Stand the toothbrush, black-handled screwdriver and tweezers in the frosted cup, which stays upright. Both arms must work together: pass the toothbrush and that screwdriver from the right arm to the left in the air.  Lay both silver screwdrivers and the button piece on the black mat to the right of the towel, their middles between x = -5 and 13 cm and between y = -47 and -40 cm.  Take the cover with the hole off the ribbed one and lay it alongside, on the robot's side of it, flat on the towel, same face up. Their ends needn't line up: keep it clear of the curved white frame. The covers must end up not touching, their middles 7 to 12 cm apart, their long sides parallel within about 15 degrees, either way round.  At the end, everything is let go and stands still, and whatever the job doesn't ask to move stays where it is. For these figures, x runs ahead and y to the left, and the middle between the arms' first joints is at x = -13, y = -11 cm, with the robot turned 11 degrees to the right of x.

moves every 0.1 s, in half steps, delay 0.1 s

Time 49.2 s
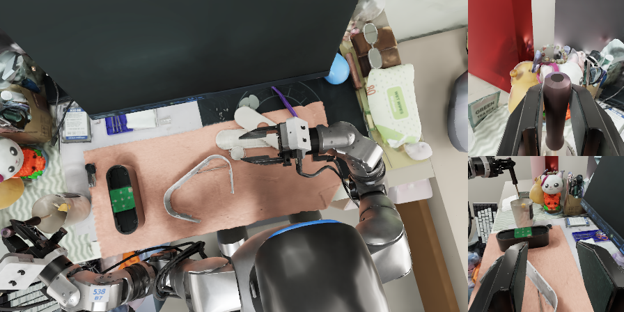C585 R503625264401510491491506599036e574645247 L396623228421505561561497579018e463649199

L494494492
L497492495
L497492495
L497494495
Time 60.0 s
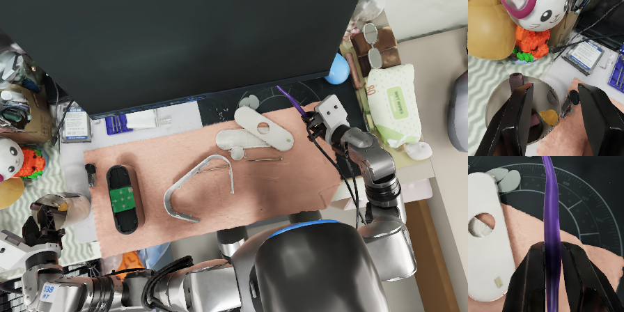C585 R545668290449566555576506564011e584647230 L397642233451551571574481565034e454637193

hold
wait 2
R488500486499494503490e503500493
R456498450499480513490e508500470
R419490400499464527490e515498441
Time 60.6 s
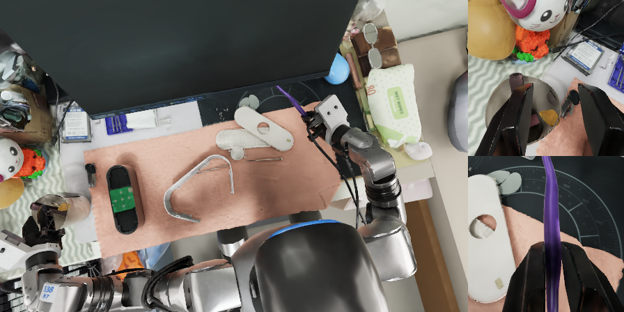C585 R543668288446565553574507567011e585647227 L397642233451551571574481565034e454637193

R394474364498454540490e520492423
R394454364499456547490e518486427
R419452396497468541490e510488452
R454468444497482524490e504494478
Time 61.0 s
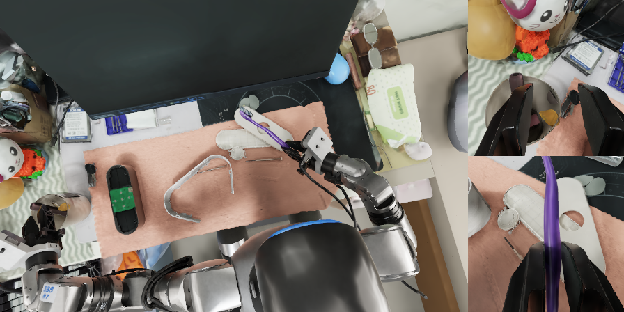C585 R528663266422550537553523581011e587646217 L397642233451551571574481565034e454637193

R479486476497492509490
R492498488
R494502492
R497504492
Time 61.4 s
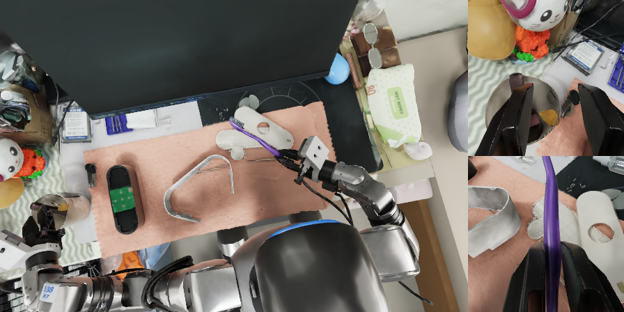C585 R526660264419547535550525583011e588645215 L397642233451551571574481565034e454637193

R497504492
R497504492
R497502495
hold
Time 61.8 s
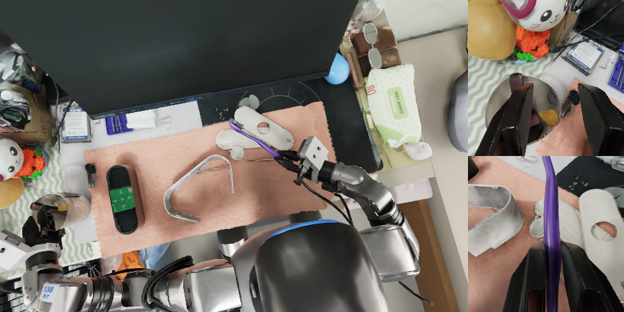C585 R525661264419547534550526583011e588645215 L397642233451551571574481565034e454637193

hold
R492494503502498503490e498502504
R472478509507490514490e491510518
R446452517515478526490e480518541
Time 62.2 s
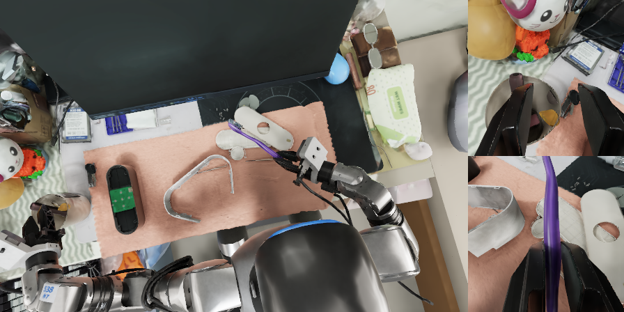C585 R523659264416544532547526584011e586646218 L397642233451551571574481565034e454637193

R427430521522468536490e470522562
R416414516524460539490e462520575
R416406505526454541490e455514579
R421406491528452537490e454508578
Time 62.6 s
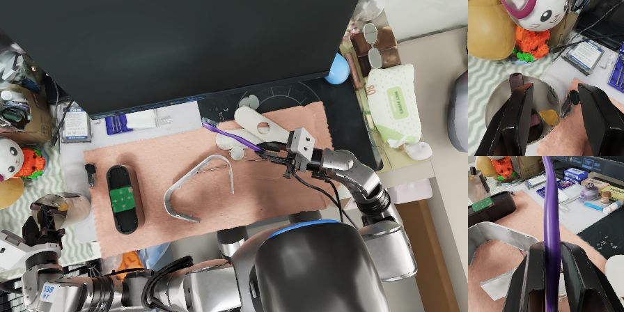C585 R508644266403518515519521596011e581649229 L397642233451551571574481565034e454637193

R434416482527456532490e457500568
R450432481524464525490e463496555
R468458486516476516490e474496537
R485480496507488507490e486496519
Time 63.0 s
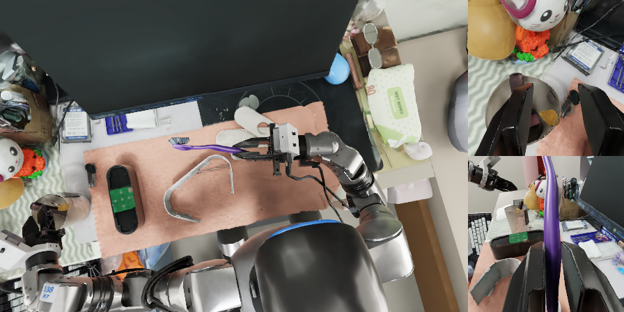C585 R499631263400500492492508599011e574649239 L397642233451551571574481565034e454637193

R496494501
R498496504
R498496504
R499496506
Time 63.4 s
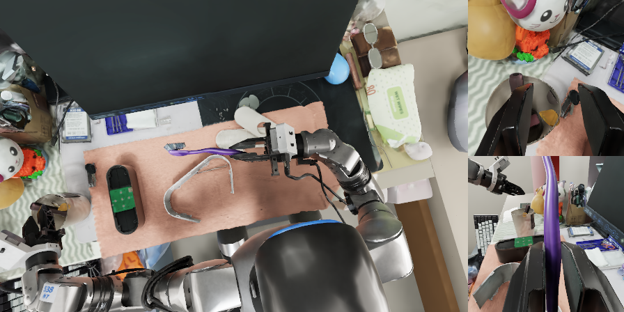C585 R498630263400500491491508599011e573649240 L397642233451551571574481565034e454637193

R499496506
R499498503
hold
hold
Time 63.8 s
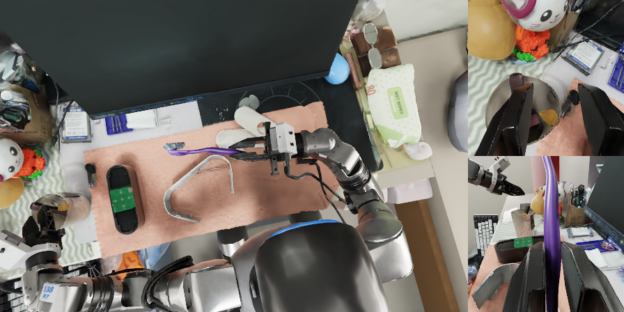C585 R498630263400499490490507599011e573649240 L397642233451551571574481565034e454637193

hold
L503502505e501502502
L518506519505508497500e504508502
L538510542512520492500e508516504
L563512563519532489500e513524508
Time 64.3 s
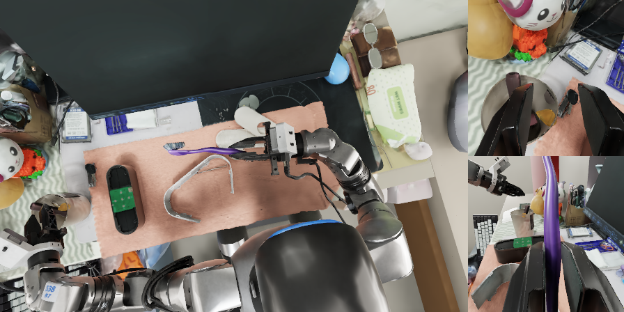C585 R498630263400499491491507599011e573649240 L398643235453550573575480563034e454638193

L586510582527540486500e518530509
L610504592535548483500e525536512
L631492599541556482500e527538515
L651478595544562479500e531538520
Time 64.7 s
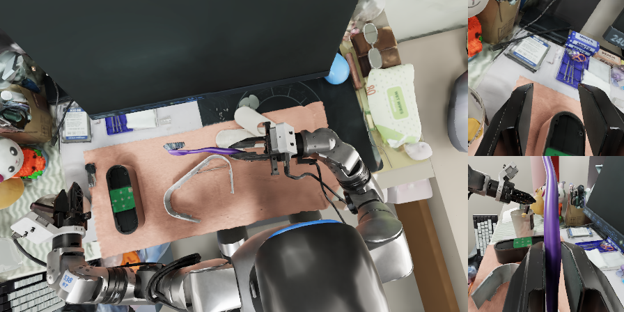C585 R498630263400499491491507599011e573649240 L417646250481537591585460534034e459644195

L666462585547564480500e534538521
L675448571550566478500e538536523
L680436553552568476500e539534524
L675424532555568477500e540532526
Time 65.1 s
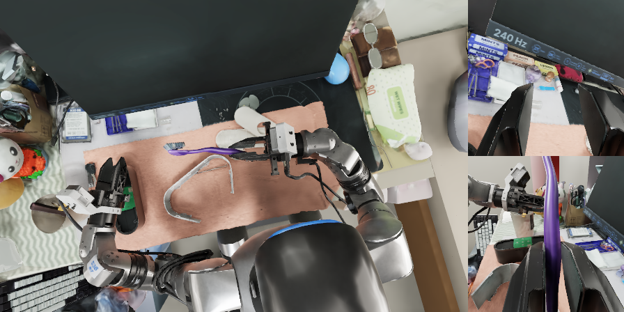C585 R498630263400499491490507599011e573649240 L446639264520509597582445488034e465651198

L665418510553564478500e540528526
L649416494551560479500e539524524
L630422481545554481500e535518522
L606432473539544483500e530514518
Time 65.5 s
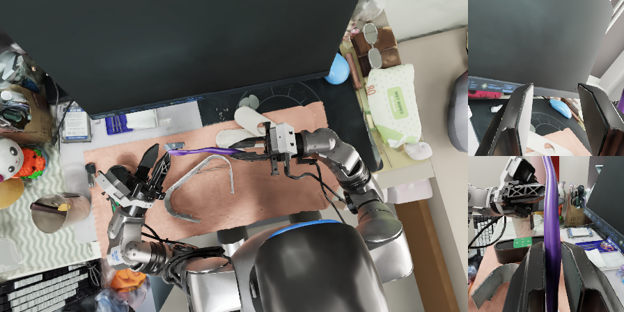C585 R498630263400499491490507599011e573649240 L472625265551477583564445446034e472655202

L579446474530534487500e523510516
L552462481520524491500e515506511
L528478491511514495500e506502508
L514490495507508495500
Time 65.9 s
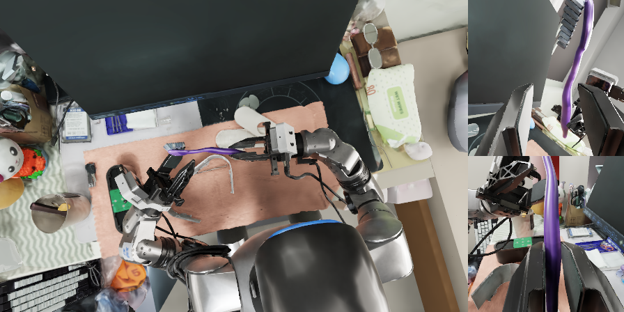C585 R498630263400499491490507599011e573649240 L481619261560465572553449432034e475657204

L509494499505506497500
L507494500503506498500
L506496501
L506496501
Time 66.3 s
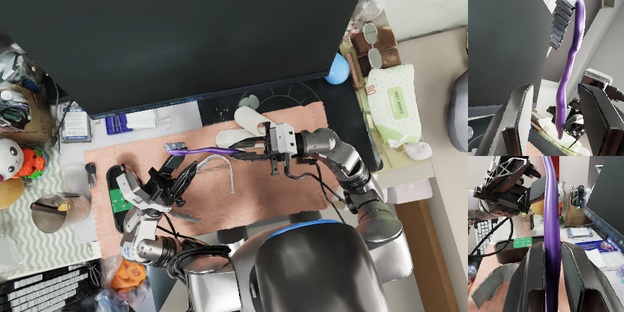C585 R498630263400499491490507599011e573649240 L482618261561464571552450430034e475657204

L504496499
L504498499
hold
hold
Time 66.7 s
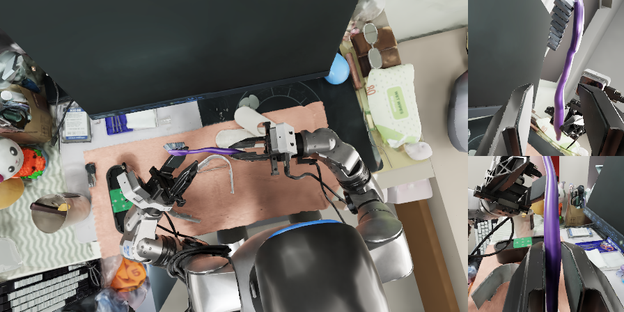C585 R498630263400499491490507599011e573649240 L482618261562463570550450429034e475657204

hold
L514492510505496507500e507502510
L537478526514486520500e519506531
L545468530519482524500e522506539
L526480521512486518500e513504523
